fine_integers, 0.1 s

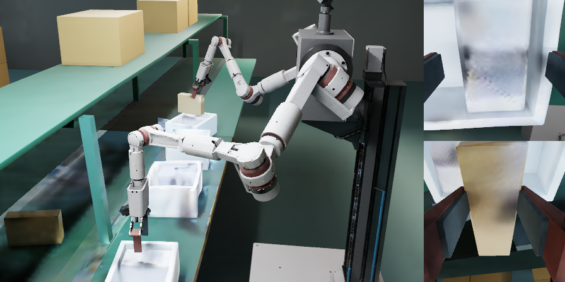R 637 -729 248, 35 -12 -93, 30 95 -2, 40. L 566 562 140, 0 0 -100, 7 -100 0, 78. Base. Camera 203 1670 872, 13 -93 -34, -99 -14 0
63717,-72918,24750,4113,27369,-1010,3955,56611,56214,13988,31391,1107,73,7819,0,0,0

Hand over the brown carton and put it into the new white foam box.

63754,-72801,23796,4084,27378,-1021,0,56541,56368,13444,31383,1127,75,7820,-1,-3,2
